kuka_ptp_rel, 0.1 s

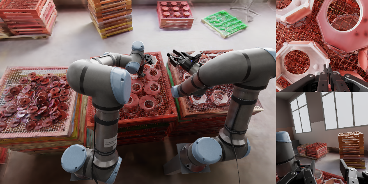R joints -83 -120 -129 69 122 7, 579 -228 280, 78 62 0, 62 -77 -13, 55. L joints -107 -123 -93 -51 89 43, 588 -28 40, 4 -4 -100, -87 -49 -2, 5. Camera -123 26 954, 53 -3 -85, -6 -100 0

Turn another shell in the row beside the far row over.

R: PTP_REL {A1 -0.41, A2 -0.01, A3 0.05, A4 -0.06, A5 0.20, A6 0.00}
R: GRIP(55.3)
L: GRIP(24.6)
